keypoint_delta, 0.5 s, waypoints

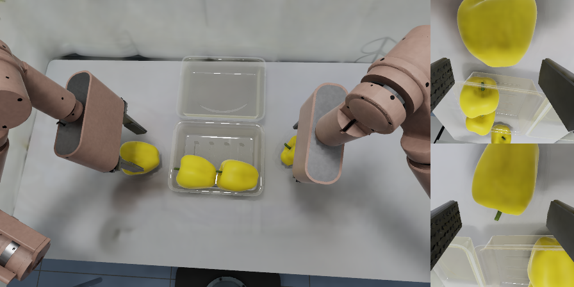R 133 622 165, -3 99 14, -17 13 -98, 77. L -202 617 164, 28 96 -9, -2 10 99, 78. Camera 711, -6 96 27, 100 6 0

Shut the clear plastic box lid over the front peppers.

R499468500498501488503498515 L512476493539479503527498529
